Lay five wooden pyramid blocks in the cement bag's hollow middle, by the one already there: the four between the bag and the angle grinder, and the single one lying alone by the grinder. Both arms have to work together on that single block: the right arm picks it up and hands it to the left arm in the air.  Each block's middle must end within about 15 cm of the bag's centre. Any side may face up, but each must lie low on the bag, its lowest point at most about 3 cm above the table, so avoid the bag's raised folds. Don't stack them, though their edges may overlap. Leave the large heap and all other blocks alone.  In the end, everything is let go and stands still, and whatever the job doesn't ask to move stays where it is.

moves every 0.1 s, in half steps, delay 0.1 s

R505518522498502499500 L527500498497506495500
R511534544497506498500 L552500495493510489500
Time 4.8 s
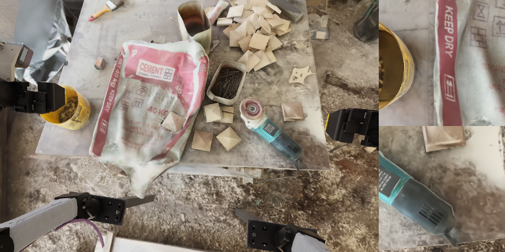C572 R582600280507588546599500483093 L406599306507587549599501486093

R516556574497510498500 L592494496492520484500
R517566592498512499500 L617484493493524479500
R520568604501516496500 L641470496499530476500
R522566611504518495500 L652462500501530473500
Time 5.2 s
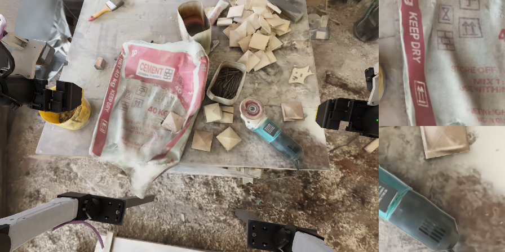C572 R584611291507591541598501481093 L423598307518587546596495471093

R520552604508516496500 L661458502502530468500
R518542593510516497500 L663458506503530467500
R515522562507512498500 L659458505503530467500
R509508540507508498500 L657456507505530468500
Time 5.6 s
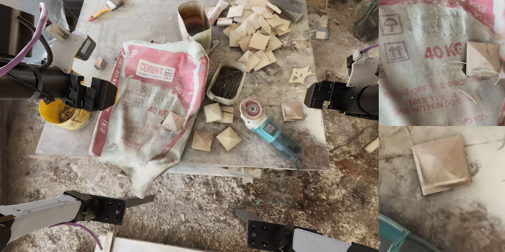C572 R585620305510591540597501475093 L448595307536584540587485454093

R507496523505506497500 L637460504502526471500
R505488517507504495500 L618464502501524476500
R504488514505504497500 L580468499502516481500
R504490514505502497500 L554468496505512484500
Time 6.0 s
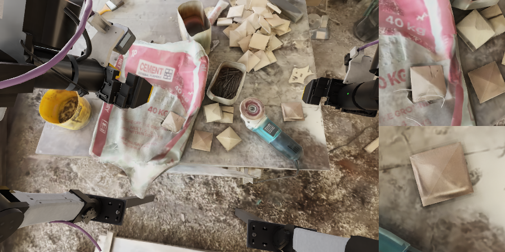C572 R586621306510591541597501474093 L467592307547581534579478443093

R503490512505502497500 L532472498506508487500
R503490512 L523472500506504487500
R503490510 L522474502504504488500
R503492510 L520476500504504488500
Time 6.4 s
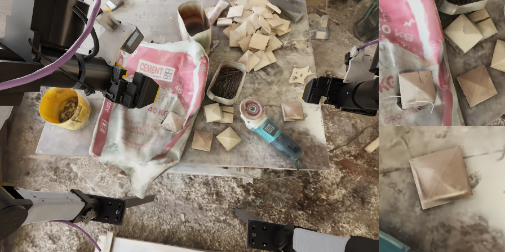C572 R586621307511590542596500474093 L468591306548581533578477443093

R502492507 L520476500506504489500
R502496504 L520480500503504490500
L517480501505504491500
L513486503503502492500
